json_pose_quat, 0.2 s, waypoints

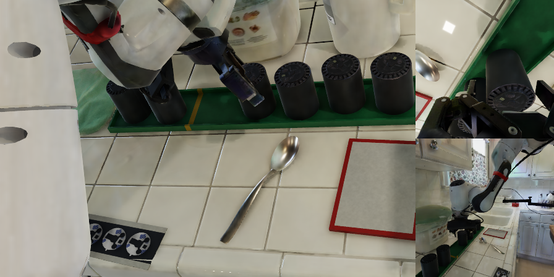R 668 114 62, 17 -28 -94, 86 51 0, 85. Camera 0 -202 708, 60 39 -70, 24 -92 -31
{"arm": {"position": [0.668, 0.114, 0.062], "rotation": [0.144, 0.486, 0.858, -0.082], "gripper": 0.085}}

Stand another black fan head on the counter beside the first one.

{"arm": {"position": [0.673, 0.114, 0.064], "rotation": [0.154, 0.488, 0.855, -0.085], "gripper": 0.044}}
